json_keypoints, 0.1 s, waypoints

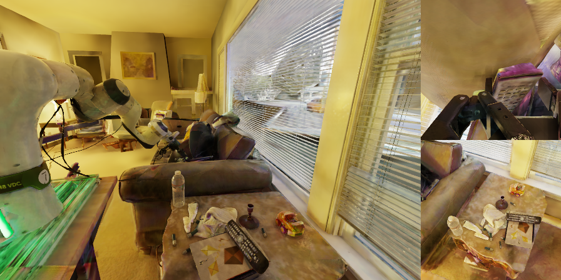R 494 607 135, 65 -23 -73, 6 97 -25, 58. Camera 346 -469 579, 26 93 -27, 96 -26 2
{"arm": {"points": [416.4, 634.6, 222.0, 491.7, 569.2, 144.8, 496.7, 644.2, 125.2]}}

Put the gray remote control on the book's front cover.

{"arm": {"points": [416.9, 632.3, 223.0, 492.6, 589.0, 139.0, 494.8, 620.5, 131.0]}}
